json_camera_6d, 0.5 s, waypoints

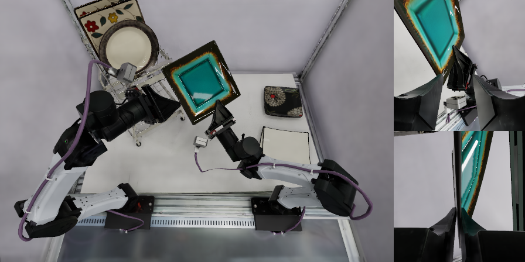R 67 -91 743, -56 -83 7, 15 -18 -97, 6. L -75 -79 604, 67 -57 47, 63 12 -76, 44. Camera 969, -1 -49 -87
{"right": {"position": [0.067, -0.091, 0.743], "rotation": [-0.816, 0.531, -0.229, 0.154, -0.183, -0.971], "gripper": 0.006}, "left": {"position": [-0.075, -0.079, 0.604], "rotation": [-0.376, -0.815, -0.442, 0.635, 0.121, -0.763], "gripper": 0.044}}

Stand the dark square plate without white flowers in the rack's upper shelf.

{"right": {"position": [0.067, -0.091, 0.710], "rotation": [-0.789, 0.555, -0.263, 0.236, -0.121, -0.964], "gripper": 0.000}, "left": {"position": [-0.066, -0.080, 0.593], "rotation": [-0.399, -0.813, -0.423, 0.610, 0.109, -0.785], "gripper": 0.045}}
